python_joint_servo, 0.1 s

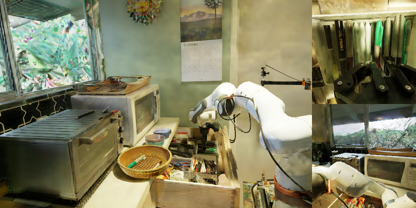R joints -53 67 -9 -60 12 126 -68, 395 -654 87, -1 0 -100, -7 100 1, 17. Camera 190 756 741, 36 -90 -22, -93 -36 -5
arm.servo_j([-0.926, 1.163, -0.156, -1.043, 0.205, 2.197, -1.190])
arm.gripper.move(0.017)

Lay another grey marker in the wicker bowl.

arm.servo_j([-0.927, 1.175, -0.154, -1.037, 0.208, 2.208, -1.191])
